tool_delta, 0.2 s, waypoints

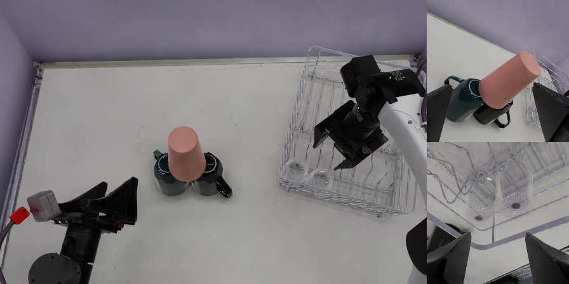R 252 765 349, -2 100 7, 60 7 -80, 62. L -190 673 242, 13 -5 99, 77 -62 -13, 88. Camera 929, -1 90 44, 100 1 0

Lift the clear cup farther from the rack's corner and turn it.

R496516505492497503499 L500500500500500500500
